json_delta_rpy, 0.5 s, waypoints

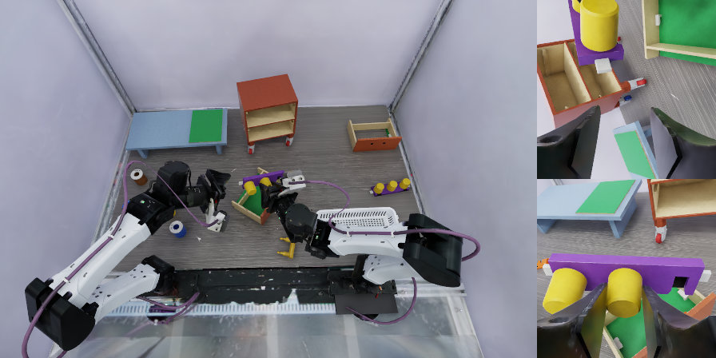R 242 -18 204, 92 39 -2, 37 -90 -23, 29. L 243 107 212, 37 -77 -52, -39 37 -84, 46. Camera -164 -24 929, 51 0 -86, -1 -100 -1

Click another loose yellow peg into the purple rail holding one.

{"right": {"position": {"x": 2.0, "y": -4.0, "z": 2.0}, "rotation": {"roll": 0.6, "pitch": -0.4, "yaw": -2.2}, "grip": 0.00}, "left": {"position": {"x": -9.4, "y": 60.1, "z": -40.0}, "rotation": {"roll": 18.0, "pitch": 14.0, "yaw": 21.9}, "grip": 0.59}}
